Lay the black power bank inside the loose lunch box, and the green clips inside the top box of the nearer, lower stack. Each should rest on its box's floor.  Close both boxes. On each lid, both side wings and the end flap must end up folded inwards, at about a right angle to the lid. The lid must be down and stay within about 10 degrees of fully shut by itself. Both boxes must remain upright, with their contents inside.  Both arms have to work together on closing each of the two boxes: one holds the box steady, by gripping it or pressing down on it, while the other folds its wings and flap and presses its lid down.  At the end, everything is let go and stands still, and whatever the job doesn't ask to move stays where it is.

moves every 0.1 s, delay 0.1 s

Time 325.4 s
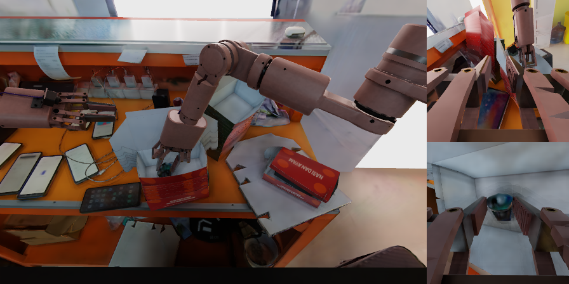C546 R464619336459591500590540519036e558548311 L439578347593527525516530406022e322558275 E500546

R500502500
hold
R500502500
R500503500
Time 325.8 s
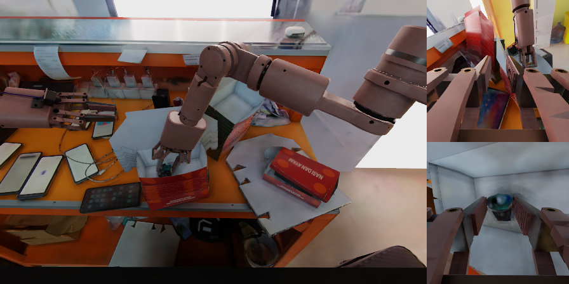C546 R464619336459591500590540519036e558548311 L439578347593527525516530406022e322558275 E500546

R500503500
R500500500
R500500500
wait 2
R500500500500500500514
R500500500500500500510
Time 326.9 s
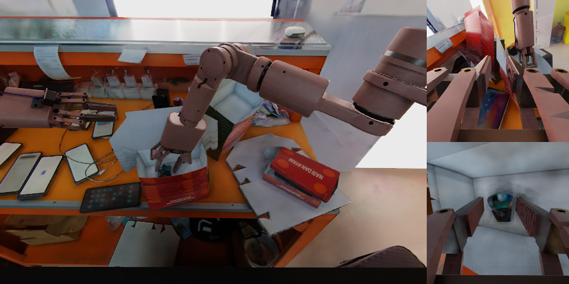C546 R464620336459591500589541519045e558547312 L439578347593527525516530406022e322558275 E500546

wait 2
R500478500
R500456500
R503455496507499503481
R509463492513498506481
R513480494512498505474
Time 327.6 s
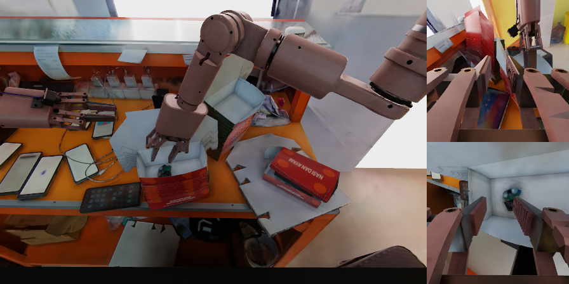C546 R465604334456590506588542522032e562541314 L439578347593527525516530406022e322558275 E500546

R511491494510498503485
R510494493509498503492
R507496494507499503500e514501507
R506500495505499502500e511503505
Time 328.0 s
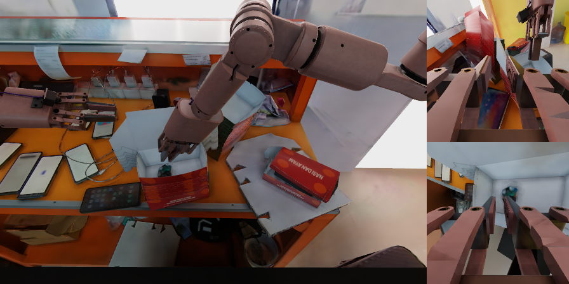C546 R469600331451585517585543530012e574538320 L439578347593527525516530406022e322558275 E500546

R506503493504499502500
R507504495505500502500
R505503495505499502500
R505502496504499501500
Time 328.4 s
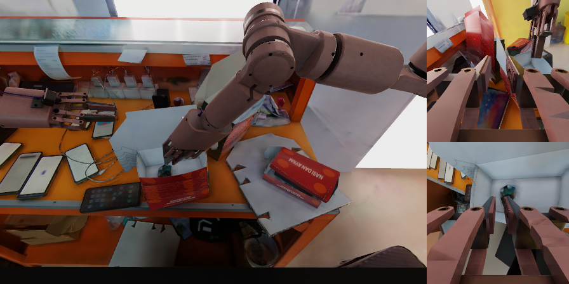C546 R472601329447582523583544534012e579538322 L439578348593527525516530406022e322558275 E500546

R505502496503500501500
R503502497
R503502498502499501488
R503502497503499501488
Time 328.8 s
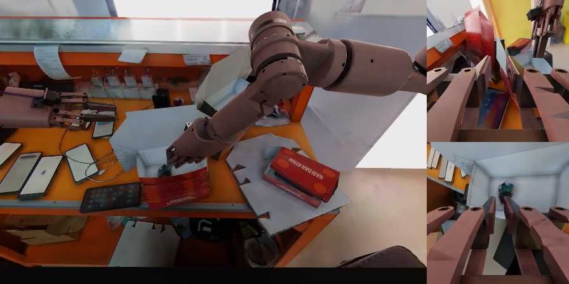C546 R473602327446580526582544536007e581538322 L439578348593527525516530406022e322558275 E500546

R503502497503500501500
R502501497
R502501498502500501500
R502501498
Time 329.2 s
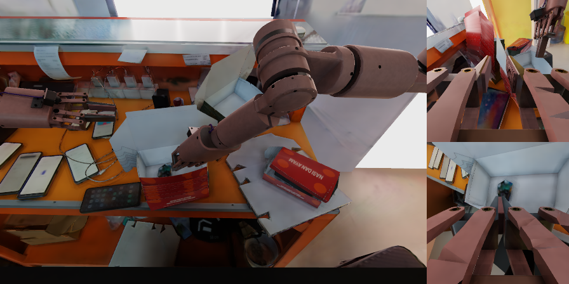C546 R474603326445578529582544538000e582538323 L439578348593527525516530406022e322558275 E500546

R502501498501499500500
R502501499502499500500
R502501499
R501501498501500501500
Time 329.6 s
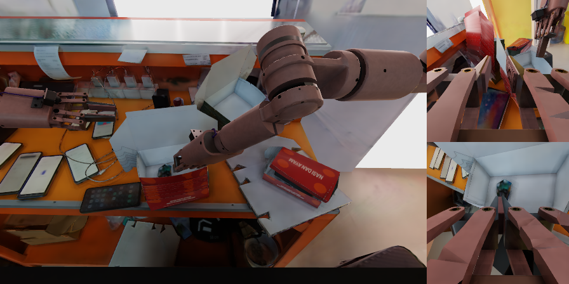C546 R475603325444577530581543540000e583537323 L439578348593527525516530406022e322558275 E500546

R501501498
R502501498501500500500
R502501499502500501500
R501501499
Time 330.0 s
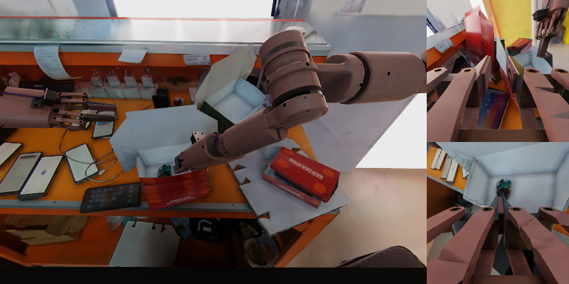C546 R476603324443576532580543540000e583537323 L439578348593527525516530406022e322558275 E500546

R501501498
R501501498501500500500
R502501499
R502501499501500501500
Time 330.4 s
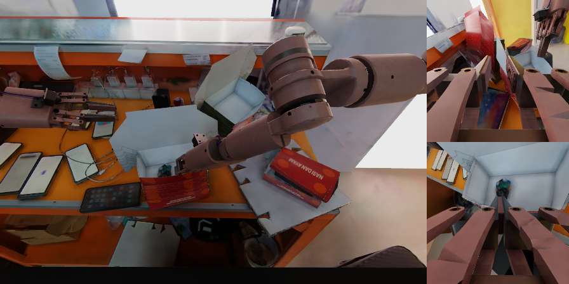C546 R476604324443575533580543541000e584537323 L439578348593527525516530406022e322558275 E500546

hold
hold
hold
hold
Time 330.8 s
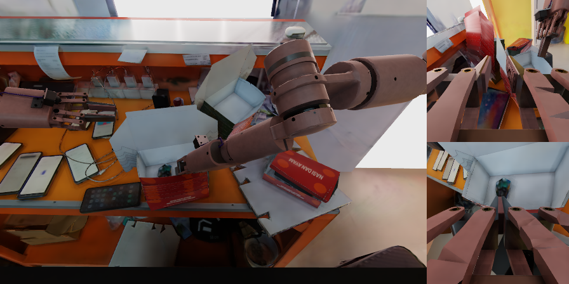C546 R477604324442574533580543542000e584537323 L439578348593527525516530406022e322558275 E500546

hold
R500500499
R501501499
R501502499
R501502499
R501502499500501499500
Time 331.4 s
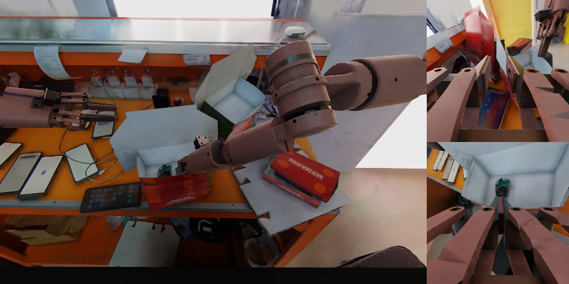C546 R477604324442574534580543542000e584537323 L439578348593527525516530406022e322558275 E500546

R501502499
R500502499
R500502500
R501502500
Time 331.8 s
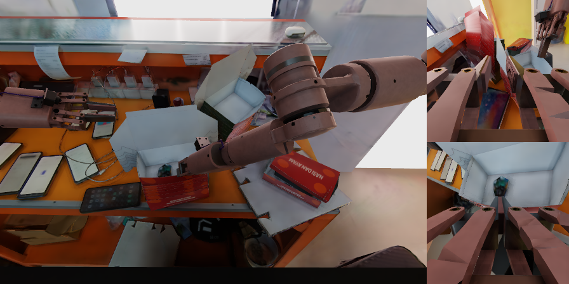C546 R478605324443575534581543541000e584537323 L439578348593527525516530406022e322558275 E500546

R501503500
R500503500
R500502499
R500502499
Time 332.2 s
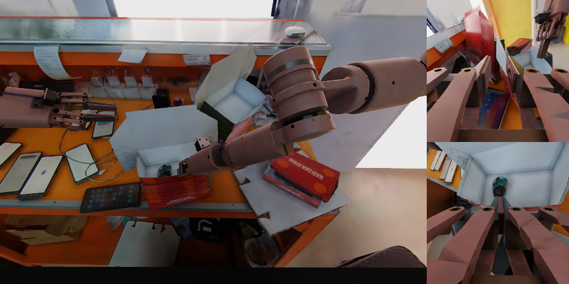C546 R478606324443575534581543541000e584538323 L439578348593527525516530406022e322558275 E500546

R500502500
R500503500
R500503499
R501503499
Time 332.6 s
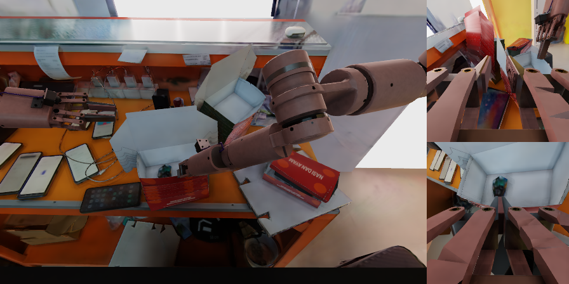C546 R478607324443574534581543541000e583538323 L439578348593527525516530406022e322558275 E500546

R500500500
R500500500
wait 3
L506501501
L512502502501500500500
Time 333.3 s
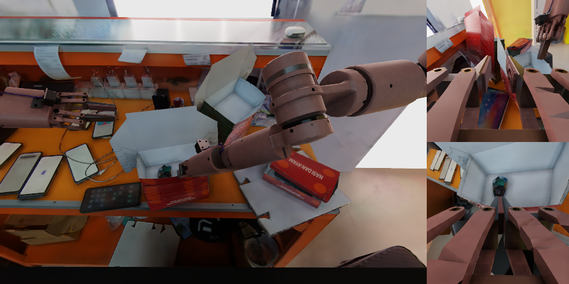C546 R477607324443574534580543541000e583538323 L439578348593527525517530406022e323558276 E500546

L514502502
L514502501502500500500
L508501501
L508502501
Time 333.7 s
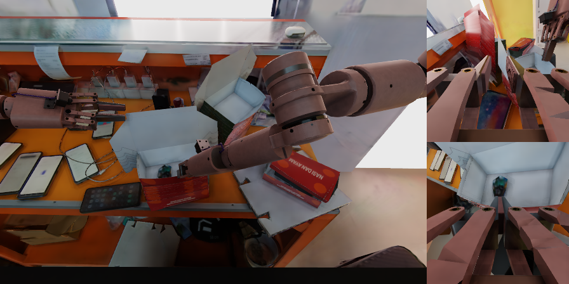C546 R477607324443574535580543541000e583538323 L444579349593526526517532407022e324559279 E500546

L512502502501499500500
L514502501
L514503501
L508501501
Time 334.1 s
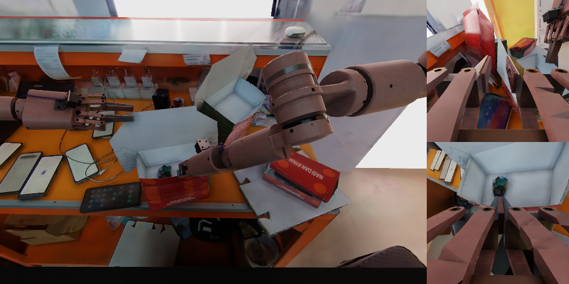C546 R477607324443574535580543541000e583538323 L449580350593526527518533407022e325560282 E500546

L502500500501500500484
L500500500501500500484
L500500500500500500491
hold
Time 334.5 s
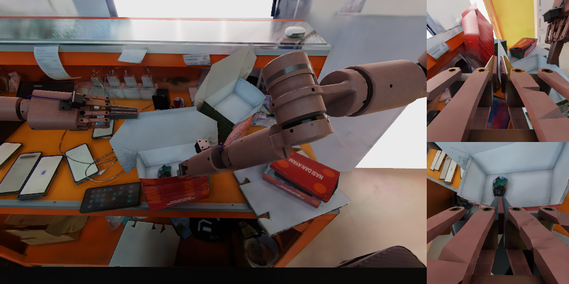C546 R477607324443574535580543541000e583538323 L451580350593526527517534408004e326560283 E500546

hold
hold
hold
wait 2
L501501497508500502500
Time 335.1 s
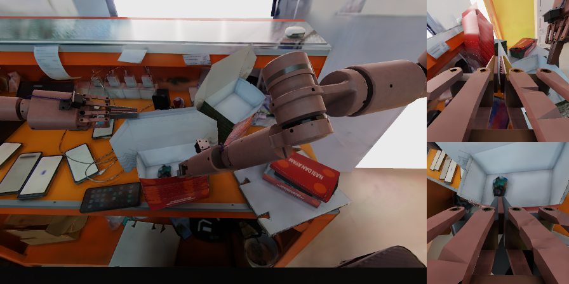C546 R477607324443574535580543541000e583538323 L451580350593526527518534408003e326560283 E500546

L502501494515500503500
L501501492516500503500
L501502492517500504500
L501503492517500504500
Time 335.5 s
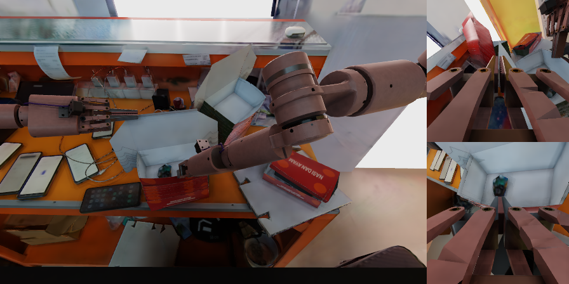C546 R477607324443574535580543541000e583538323 L452579348592523532516554417002e325559280 E500546

L501503492516500503500
L501503492516500503500
L501503493517500504500
L501503493517500504500
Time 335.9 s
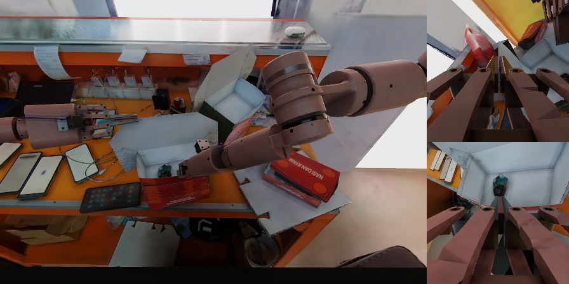C546 R477607324443574535580543541000e583538323 L452580345591518538512575435002e323557277 E500546

L501503493516500503500
L502504493516500503500
L501504493517500504500
L501503494516500504500
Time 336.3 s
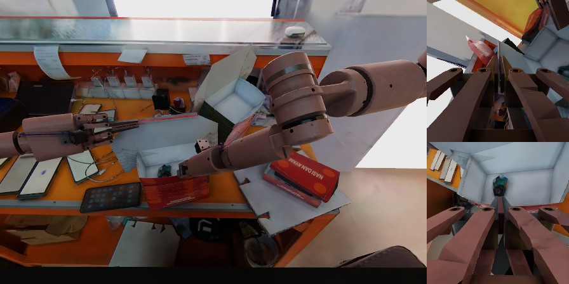C546 R477607324443574535580543541000e583538323 L453581342590512542507591458002e323554276 E500546

L501504494516500503500
L501504494517500503500
L501505495516500504500
L501505496516500503500
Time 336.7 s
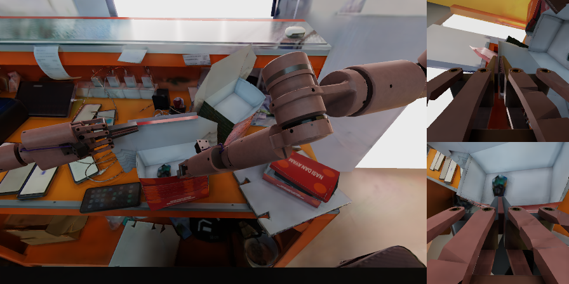C546 R477607324443574534580543541000e583538323 L453582340589505545502599484002e323556276 E500546

L501504496516500503500
L501506496516501504500
L501504497517501503500
L500504498516500503500
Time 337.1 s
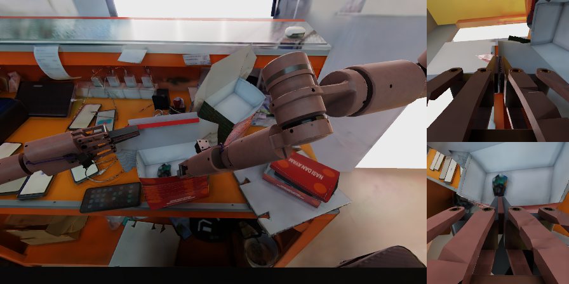C546 R477607324443574535580543541000e583538323 L454583338590498544497599511002e324559277 E500546

L500504499516500503500
L500503500517500503500
L500504500517500503500
L500503500508500502512
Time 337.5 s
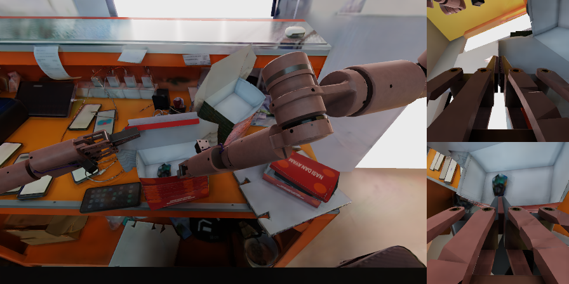C546 R477607324443574534580543541000e583538323 L454584338590491543492592538002e325563278 E500546

L500501500500500501512
L500499500500500500508
hold
hold
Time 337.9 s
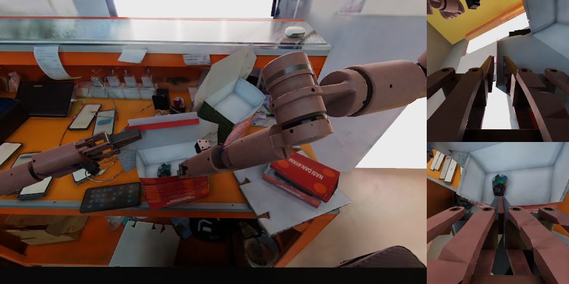C546 R477607324443574534580543541000e583538323 L454586338590490543491591540013e325564278 E500546

hold
L495501497
L489501495
L487503494
L488503494
L488503495
